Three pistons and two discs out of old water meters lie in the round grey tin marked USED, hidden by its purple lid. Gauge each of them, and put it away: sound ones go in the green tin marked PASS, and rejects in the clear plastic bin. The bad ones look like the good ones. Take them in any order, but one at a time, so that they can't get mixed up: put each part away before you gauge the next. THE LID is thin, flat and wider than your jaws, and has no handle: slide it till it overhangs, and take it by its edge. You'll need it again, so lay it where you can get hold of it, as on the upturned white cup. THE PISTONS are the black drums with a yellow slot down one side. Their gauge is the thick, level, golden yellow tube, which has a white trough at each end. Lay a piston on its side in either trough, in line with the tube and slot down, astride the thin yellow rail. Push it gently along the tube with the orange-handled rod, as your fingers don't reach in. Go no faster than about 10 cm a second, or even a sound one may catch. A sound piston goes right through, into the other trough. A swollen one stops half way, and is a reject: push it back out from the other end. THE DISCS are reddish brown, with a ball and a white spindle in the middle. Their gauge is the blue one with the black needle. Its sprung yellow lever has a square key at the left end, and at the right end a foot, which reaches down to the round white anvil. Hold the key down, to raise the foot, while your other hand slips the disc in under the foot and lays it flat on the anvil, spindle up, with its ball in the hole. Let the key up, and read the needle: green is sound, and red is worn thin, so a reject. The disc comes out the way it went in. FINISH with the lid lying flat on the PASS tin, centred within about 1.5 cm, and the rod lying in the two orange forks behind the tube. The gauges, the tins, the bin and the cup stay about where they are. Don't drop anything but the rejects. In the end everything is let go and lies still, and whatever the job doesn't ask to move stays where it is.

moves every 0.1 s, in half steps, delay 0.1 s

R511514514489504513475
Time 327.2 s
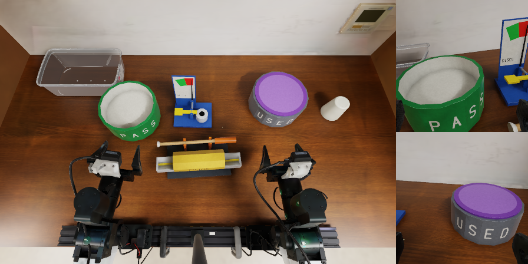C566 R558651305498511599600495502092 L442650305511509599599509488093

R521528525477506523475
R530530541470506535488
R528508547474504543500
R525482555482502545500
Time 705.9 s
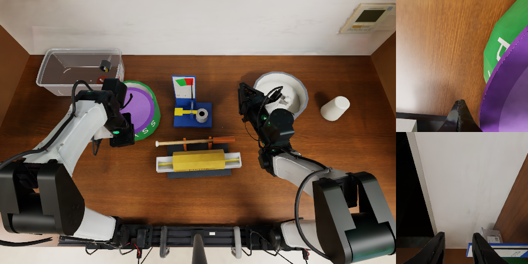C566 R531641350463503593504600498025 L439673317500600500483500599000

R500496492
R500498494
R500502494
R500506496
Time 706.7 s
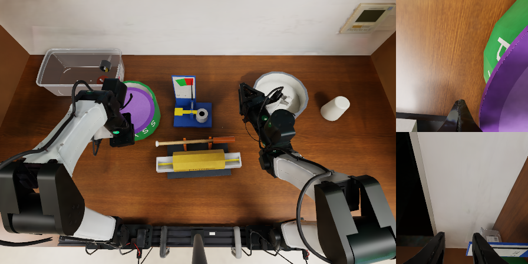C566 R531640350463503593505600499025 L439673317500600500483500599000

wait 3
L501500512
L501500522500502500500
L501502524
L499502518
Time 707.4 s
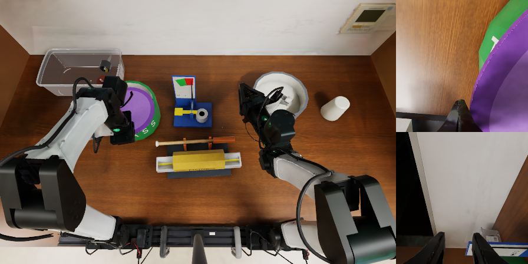C566 R531640349463503593506600499025 L439673319500600500483500599000

L497500518
L497498520
L499500516
L497500514
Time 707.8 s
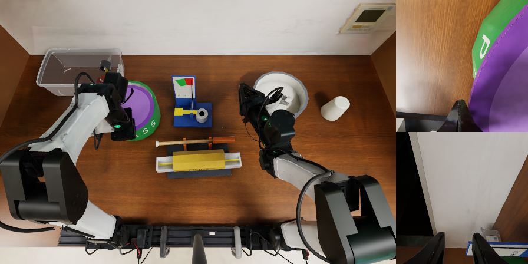C566 R531640349463503593506600499025 L439673321500600499483501599000

L495500516
L495500514
L494500510
L494500504
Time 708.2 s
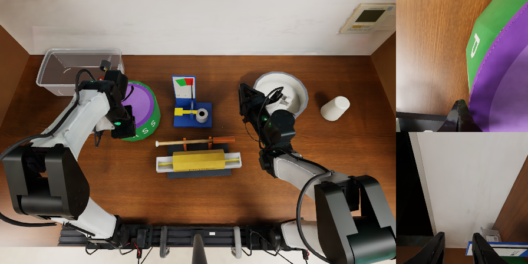C566 R531640349463503593506600499025 L439673324500600499483501599000

L496500504
L496500504
L496500504
L496500502
hold
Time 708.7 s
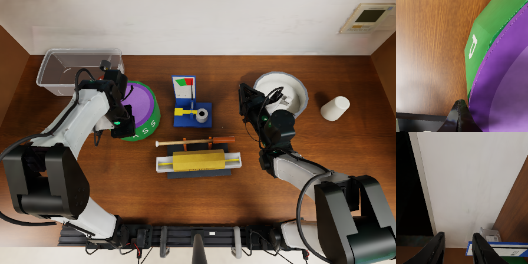C566 R531640349463503593506600499025 L438673324500600499484501599000

hold
L503488488504500500540
L509478472506498500540
L507454474510498502524
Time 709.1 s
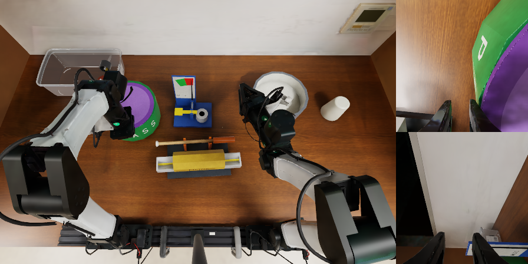C566 R531640349463503593506600499025 L439673321502600495484505599028

L503432488516498503500
L505420478512498503500
L509416472510498504500
L511426473508500504500
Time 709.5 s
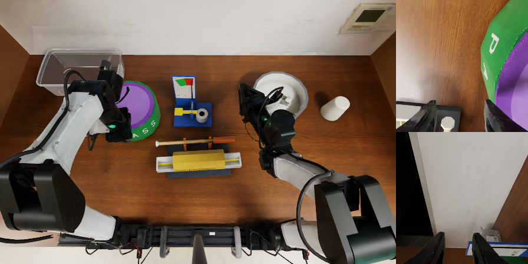C566 R531640349463503593506600499025 L439667318501600498484503599040

L511436473504500502500
L509458484
L508474492506500502500
L508482494508500502500
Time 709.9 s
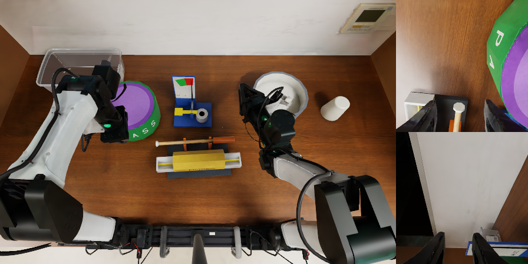C566 R531640349463503593506600499025 L439658314501600497484503599040

L508482494506500502500
L508482494506500502500
L508484494506500502500
L504486494
L502492496
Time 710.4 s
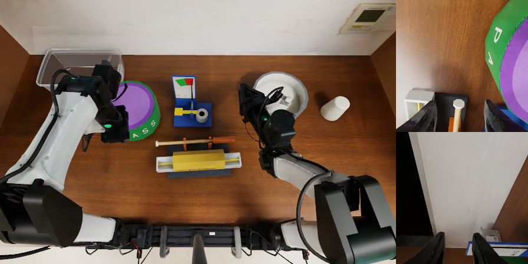C566 R531640349463503593506600499025 L440657314500600499484501599040

L500500496
hold
hold
hold
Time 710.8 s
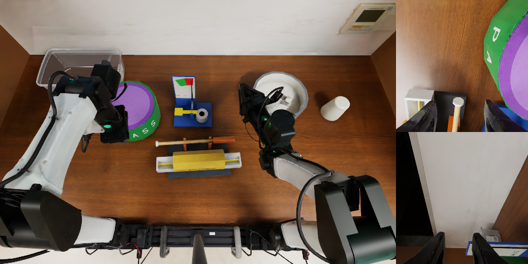C566 R531640349463503593506600499025 L440655314500600501484499599040

hold
hold
hold
hold
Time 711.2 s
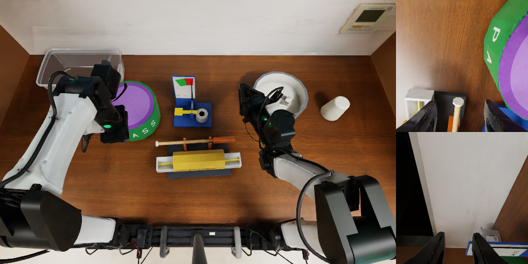C566 R531640349463503593506600499025 L440655314500600501484499599040

hold
hold
hold
hold
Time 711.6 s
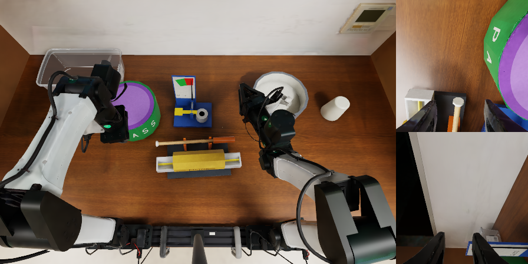C566 R531640349463503593505600499025 L440655314500600501484499599040

hold
hold
hold
hold
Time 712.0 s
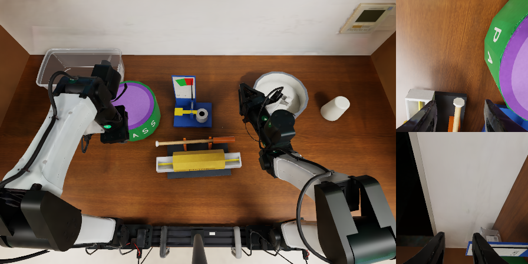C566 R531640349463503593505600499025 L440655314500600500484500599040

done
